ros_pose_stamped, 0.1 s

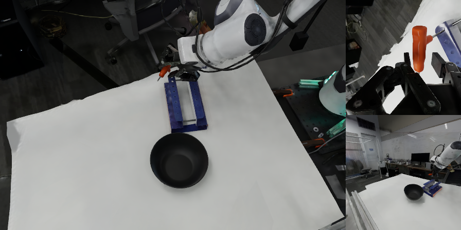R 619 -141 151, 49 -44 -75, -56 51 -66, 40. Camera 745 427 840, -13 -50 -86, -97 25 0
pose: {position: {x: 0.6187, y: -0.1408, z: 0.1513}, orientation: {x: -0.380, y: 0.856, z: -0.321, w: 0.144}}
gripper: {position: 0.0396}

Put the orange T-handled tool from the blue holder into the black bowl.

pose: {position: {x: 0.6244, y: -0.1463, z: 0.1456}, orientation: {x: -0.380, y: 0.855, z: -0.321, w: 0.145}}
gripper: {position: 0.0402}
